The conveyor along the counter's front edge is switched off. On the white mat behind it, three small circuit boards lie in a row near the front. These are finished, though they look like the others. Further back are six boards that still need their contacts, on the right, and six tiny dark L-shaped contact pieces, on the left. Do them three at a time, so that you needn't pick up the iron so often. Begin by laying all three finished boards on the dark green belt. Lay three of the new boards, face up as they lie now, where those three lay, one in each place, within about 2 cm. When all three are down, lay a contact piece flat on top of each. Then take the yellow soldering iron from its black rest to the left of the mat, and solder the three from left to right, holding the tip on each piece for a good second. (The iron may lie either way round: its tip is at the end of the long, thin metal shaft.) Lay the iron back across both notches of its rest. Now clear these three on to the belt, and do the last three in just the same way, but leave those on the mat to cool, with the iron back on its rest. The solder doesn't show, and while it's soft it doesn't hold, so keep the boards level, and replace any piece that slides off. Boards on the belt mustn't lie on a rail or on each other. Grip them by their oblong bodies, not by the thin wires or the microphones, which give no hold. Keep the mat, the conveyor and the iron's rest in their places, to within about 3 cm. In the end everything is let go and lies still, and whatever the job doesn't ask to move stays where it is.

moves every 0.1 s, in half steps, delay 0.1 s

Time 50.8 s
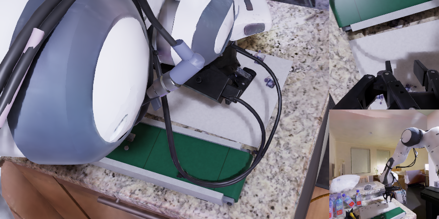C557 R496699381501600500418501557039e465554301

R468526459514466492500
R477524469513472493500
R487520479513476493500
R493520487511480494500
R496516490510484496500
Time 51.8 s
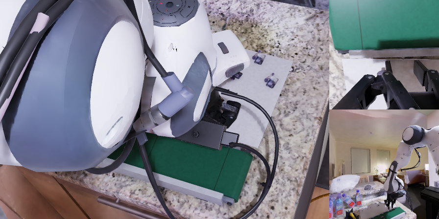C557 R490706373503600508408500539039e465553300

R503520503
R503520506
R504516507504498496500
R504514510506498497500
R504512510506498497500
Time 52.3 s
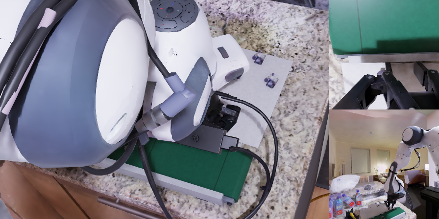C557 R489708372503600508408500539039e465554300

R503512508504498496500
R504512507
R503510506
R503508503
R501504501
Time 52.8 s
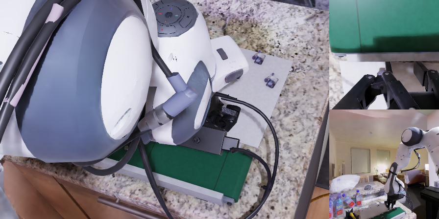C557 R490709373504599510407500537039e465555302

hold
hold
hold
hold
hold
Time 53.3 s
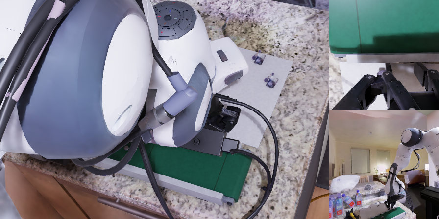C557 R490710373505599510407501538039e465555302

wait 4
R500502497
R499506496499498501500
R499510496
R499512493
R499516493
R499518493
R497516494
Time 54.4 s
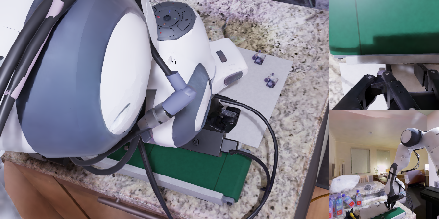C557 R490710372505599509408501538039e465555303

R499512496
R499510499
R499508499
R499508499
R499508499
R499506499
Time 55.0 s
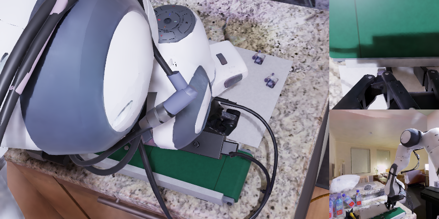C557 R490712372505599509408501538039e465556303

hold
hold
hold
hold
hold
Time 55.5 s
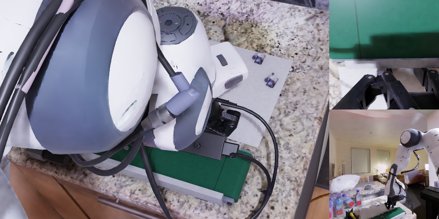C557 R490712372504599509407500537039e466556303

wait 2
R500500497
R499498496
R499498496500502500461
R499496496500502500461
R497498494500500500465
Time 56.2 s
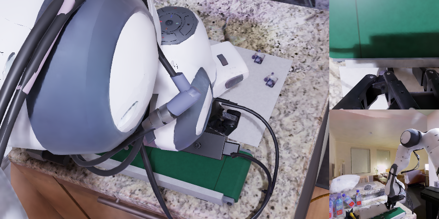C557 R490712372504599510407500537026e466556303

R494500494499500501474
R494500494499500501478
R496498496499500501477
R496498496499500501478
R496498496
R497496500
R499494504
R500488508
R503484514
R506474517
